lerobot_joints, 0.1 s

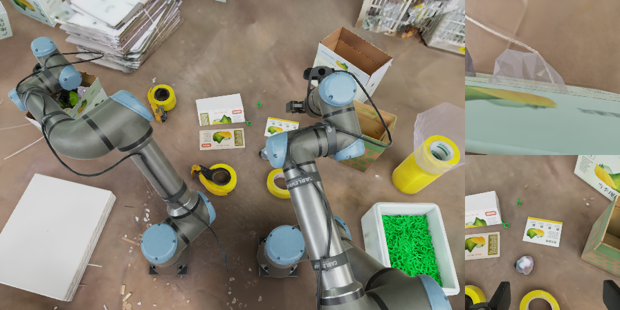R joints -74 -55 -112 -79 83 14, 371 -266 421, 46 -1 -89, 0 -100 1, 87. L joints -45 -125 -73 -68 94 -30, 603 648 159, 4 13 -99, 97 -24 0, 57. Camera -231 -43 1269, 46 1 -89, 1 -100 -1
{"right_j1.pos": -73.8, "right_j2.pos": -54.7, "right_j3.pos": -111.9, "right_j4.pos": -78.6, "right_j5.pos": 83.5, "right_j6.pos": 14.3, "right_grip.pos": 99, "left_j1.pos": -44.8, "left_j2.pos": -124.8, "left_j3.pos": -72.6, "left_j4.pos": -67.6, "left_j5.pos": 93.9, "left_j6.pos": -30.5, "left_grip.pos": 65}

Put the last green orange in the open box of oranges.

{"right_j1.pos": -73.8, "right_j2.pos": -54.7, "right_j3.pos": -111.9, "right_j4.pos": -78.6, "right_j5.pos": 83.5, "right_j6.pos": 14.3, "right_grip.pos": 100, "left_j1.pos": -44.8, "left_j2.pos": -125.1, "left_j3.pos": -73.2, "left_j4.pos": -66.6, "left_j5.pos": 93.9, "left_j6.pos": -30.6, "left_grip.pos": 25}
